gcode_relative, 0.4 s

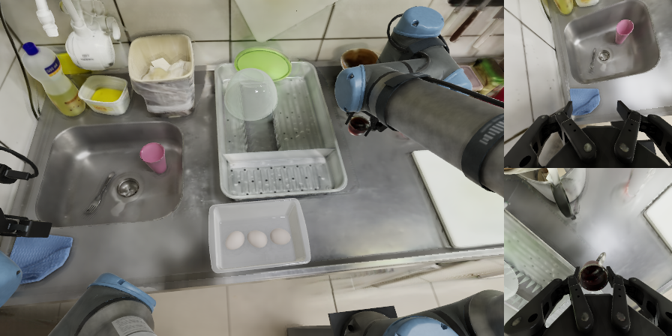R 524 -378 253, 0 -1 -100, -71 -71 0, 55. L 292 399 303, 29 10 -95, -18 -97 -16, 88. Camera 72 0 871, 48 -10 -87, -10 -99 6

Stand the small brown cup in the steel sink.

T1 G91 G1 X-5.6 Y111.3 Z-0.8 A0.1 B0.0 C10.1 S15.6
T2 G91 G1 X0.0 Y0.0 Z0.0 A0.0 B0.0 C0.0 S87.2
